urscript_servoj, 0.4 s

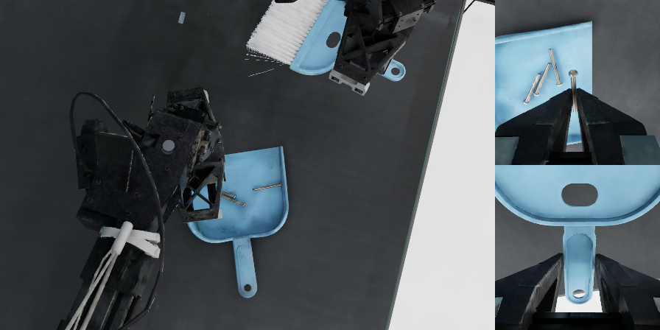R joints 40 -7 40 6 53 139, -194 -253 93, -9 2 -100, -24 -97 0, 24. L joints -2 38 -22 0 73 -115, -23 -58 67, 0 -2 -100, 39 -92 2, 2. Camera -109 8 693, 5 -13 -99, -96 -27 -1
servoj([0.6914, -0.1292, 0.7031, 0.0990, 0.9186, 2.4343]) # right
rq_move(165) # right
servoj([-0.0405, 0.6602, -0.3823, -0.0036, 1.2667, -2.0075]) # left
rq_move(249) # left

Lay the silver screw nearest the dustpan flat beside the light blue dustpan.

rq_move(255) # right
servoj([0.0615, 0.7218, -0.4496, -0.0070, 1.2944, -1.7159]) # left
rq_move(255) # left
